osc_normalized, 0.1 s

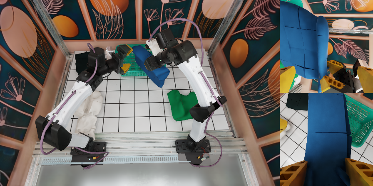R 353 -66 346, 48 37 -79, 60 -80 0, 51. L 367 50 364, 60 -77 -21, 14 -17 98, 91. Camera -165 5 946, 49 0 -87, -2 -100 -1

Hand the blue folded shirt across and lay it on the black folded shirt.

[0.000, 0.000, 0.000, 0.000, 0.000, 0.000, 0.24, 0.000, 0.000, 0.000, 0.000, 0.000, 0.000, -0.97]
